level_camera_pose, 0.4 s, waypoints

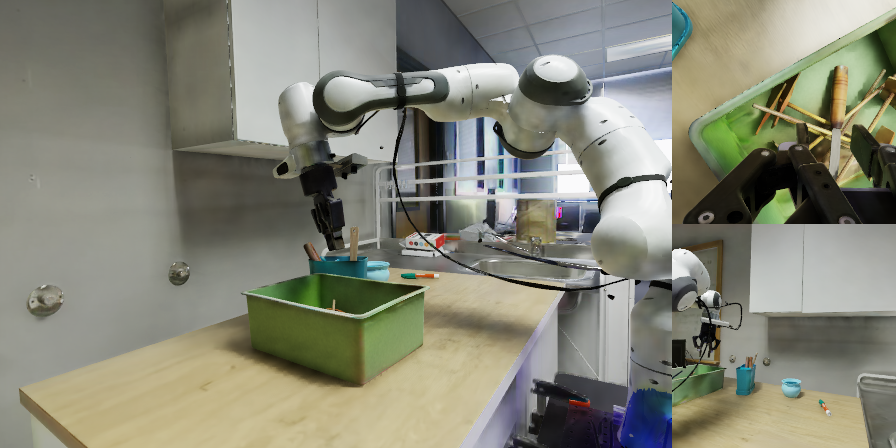R -4 96 824, 23 97 -7, 34 -15 -93, 38. Camera 292, 0 6 100, 100 4 0
R499524456523597493534485407038

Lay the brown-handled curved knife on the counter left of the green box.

R501527452521597489526484405038
